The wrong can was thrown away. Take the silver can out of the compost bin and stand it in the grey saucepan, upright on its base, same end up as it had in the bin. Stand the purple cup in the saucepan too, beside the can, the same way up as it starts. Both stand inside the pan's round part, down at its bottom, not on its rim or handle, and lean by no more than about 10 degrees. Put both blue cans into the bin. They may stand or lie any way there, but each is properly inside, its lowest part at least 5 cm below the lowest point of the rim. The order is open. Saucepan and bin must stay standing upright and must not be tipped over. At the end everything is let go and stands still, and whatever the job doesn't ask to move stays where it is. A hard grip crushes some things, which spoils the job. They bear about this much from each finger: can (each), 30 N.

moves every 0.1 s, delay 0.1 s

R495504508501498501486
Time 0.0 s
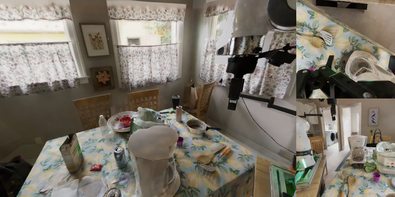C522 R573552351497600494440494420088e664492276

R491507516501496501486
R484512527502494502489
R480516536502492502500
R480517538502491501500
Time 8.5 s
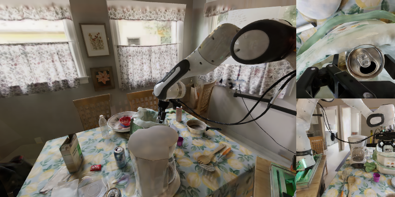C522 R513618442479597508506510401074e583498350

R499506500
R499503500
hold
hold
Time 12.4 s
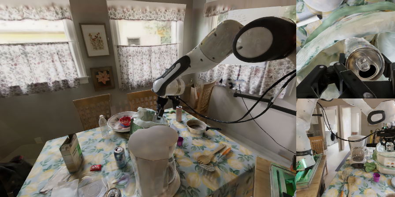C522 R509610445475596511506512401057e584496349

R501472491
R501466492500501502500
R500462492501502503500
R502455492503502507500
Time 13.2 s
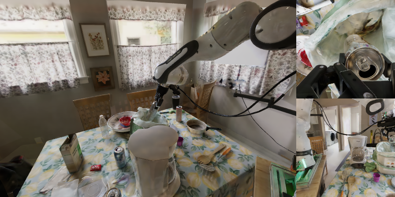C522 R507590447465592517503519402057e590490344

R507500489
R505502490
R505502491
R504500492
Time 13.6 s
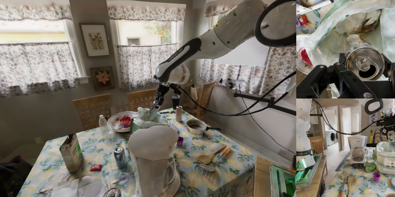C522 R508589445464592516502518402057e592488343

R504498494
R502497497
R501497499
hold
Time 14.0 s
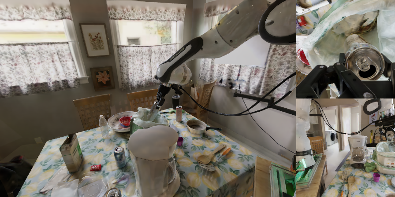C522 R509589443464592516502518402057e593487342

hold
R499502501
R499502501
R499502501
R499501501
R499501501
R499501501
R499501501
R499501501
R499501502
R499501502
R499501502
R499501502
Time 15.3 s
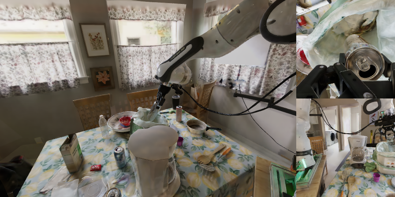C522 R509589443464592516502518402057e593487342

R499500502
R499500502
R499499502
R499499502
R505486504502500502500
R512473507504501504500
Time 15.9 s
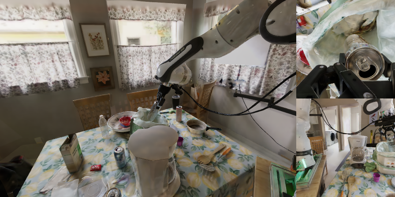C522 R509589444464592516502518402057e594487341

R525463509503501500500
R537457508500502496500
R546461506498501492500
R552468505495502488500
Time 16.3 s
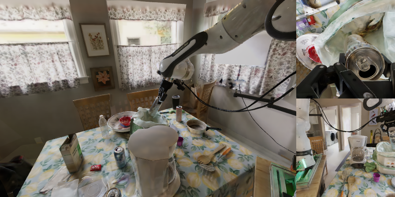C522 R515579449464591519502521402057e597485340

R547478503495503488500
R548489504495503488500
R548497505495503488500
R551502506495503488500
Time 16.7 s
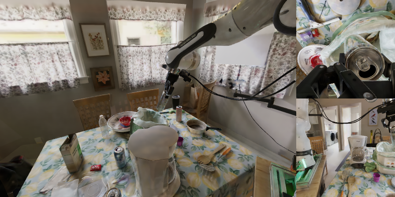C522 R526574451472595517503518402057e600483339

R552507507495504490500
R552511508495503491500
R552514508496503492500
R541513506497501493500
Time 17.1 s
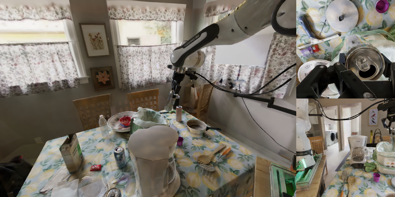C522 R542576455480597513501514401057e602483341

R540516505497501493500
R541519504497500494500
R546523505496500494500
R540519503497500494500
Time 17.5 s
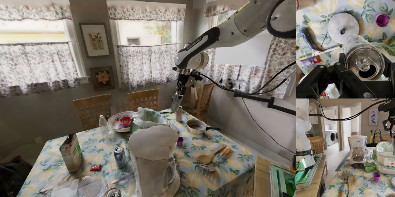C522 R550580459483598512501512401057e603484343

R541521502496500494500
R541521502496500495500
R544523502496500494500
R538519501496500495500
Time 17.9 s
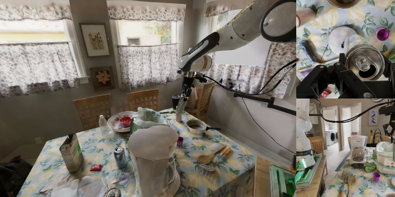C522 R563587462487599510501510401057e603486347

R538520501496501495500
R539521501496501494500
R542523503495501494500
R536519502496500494500
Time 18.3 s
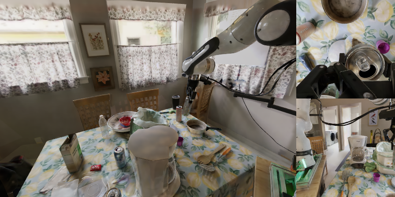C522 R573594465491599507500507400057e604488350

R536522503496500494500
R536524505495500493500
R537527507495500493500
R532523506496500493500
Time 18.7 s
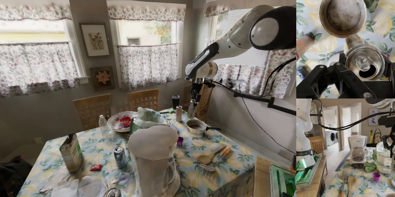C522 R582601466494600504500504400057e604490354

R527524505496500494500
R521522504497500495500
R518520503498500495500
R515518503498500495500
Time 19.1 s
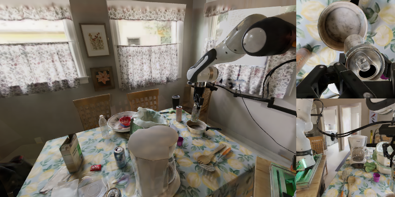C522 R588608467497600501500501400057e603494358

R513515504499500496500
R511512504500500497500
R509510504501500497500
R508508504
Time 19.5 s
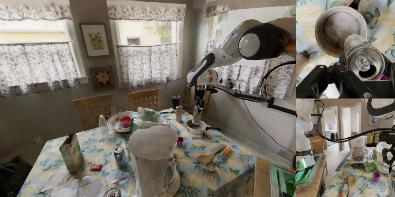C522 R591614467499600499500499400057e602496361

R506508503
R506508502
R506507502
R505505502
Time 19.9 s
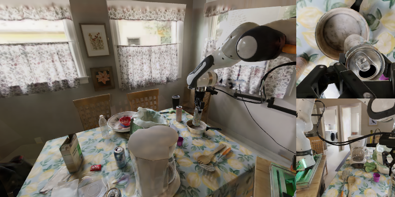C522 R591617468500600500500500400057e601497362

R504502501
R503500501
R503498501
R503498501
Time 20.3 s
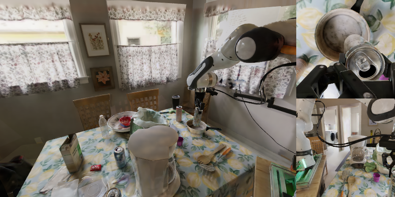C522 R592618468500600500500500400057e601498362

R503498501
R503498501
R503498500
R502499500
R502499499
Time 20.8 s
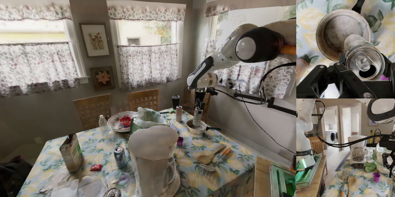C522 R592618469501600500499500400057e601498362

hold
hold
hold
hold
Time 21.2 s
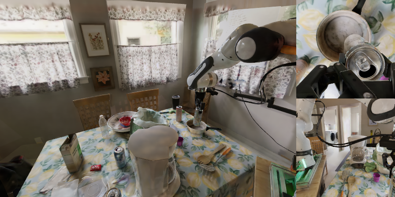C522 R592618469501600501500501400057e601498362

hold
hold
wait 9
R499503499499500499500
R499505500500500497500
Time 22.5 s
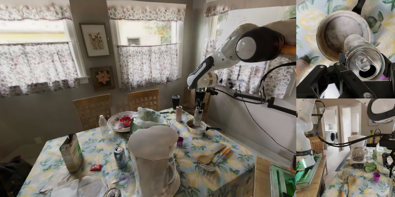C522 R592617468501600501500501400057e601498362

R498507501500500497500
R498509502500500496500
R497512503500499496500
R497513504500499496500
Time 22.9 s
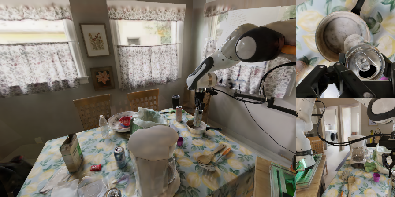C522 R592618468503600500500500400057e601498362

R497514505500499496500
R498515507501500496500
R498514508501500496500
R499514508501500497500
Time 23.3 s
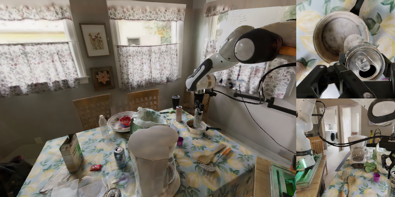C522 R592621467506600500500500400057e600499363

R499514508
R500513508
R499514508
R499514508
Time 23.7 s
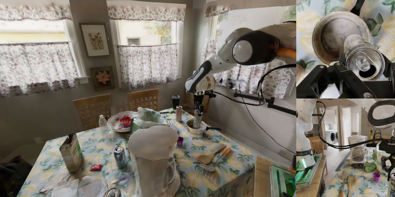C522 R592623467507600500500500400057e599500364

R499513508
R498514508
R498515508
R498514508
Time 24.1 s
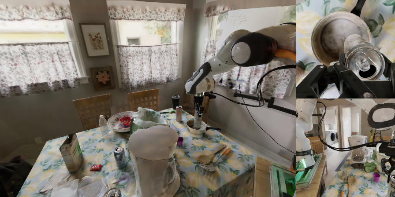C522 R592626467507600500500500400057e599501365

R498514508
R498515508
R498514508
R498514508
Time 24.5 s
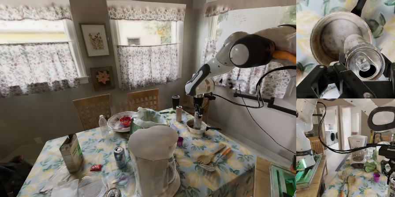C522 R592628467508600500501500400057e598502365

R498514508
R498513508
R498514508
R498514508
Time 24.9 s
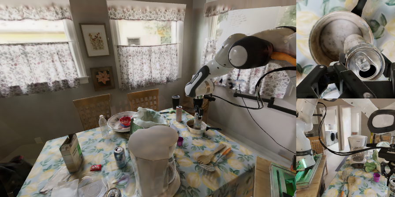C522 R592630467508600500501500400057e598503366

R498514509
R498514509
R498514509
R498514509
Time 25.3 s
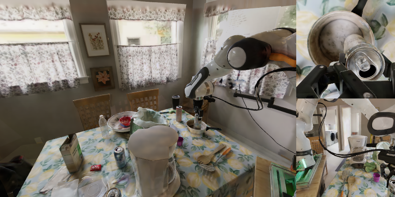C522 R592632467509600500501500400057e598504367

R497514509
R497515509
R497515509
R497513509
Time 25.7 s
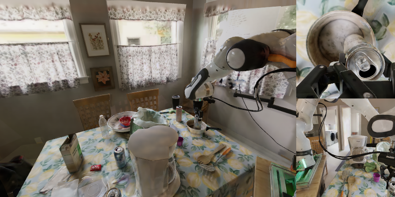C522 R592634467509600500501500400057e597505367

R497510509
R500500500500500500500
hold
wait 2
R500500500500500500531
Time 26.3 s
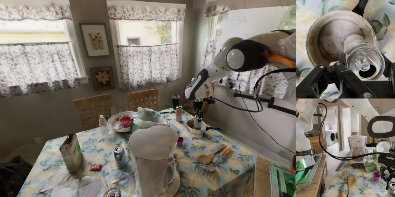C522 R592635467509600501501501400057e597505368

R500500500500500500531
R500500500500500500529
R500500500500500500519
R500500500500500500510
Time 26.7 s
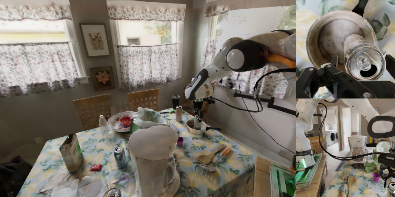C522 R592635467509600501501501400086e597505367

hold
hold
hold
hold
